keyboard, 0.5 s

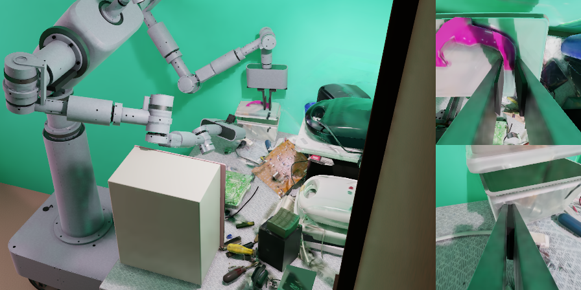R 86 1228 1800, 50 46 74, 83 0 -56, 0. L 198 1145 1833, 7 100 -3, 97 -7 -22, 13. Camera 1293, 0 59 81, 100 0 0

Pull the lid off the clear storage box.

R> a34 r15 s66 k7 q5 j4 L> a29 r6 s30 i1 j4 x7
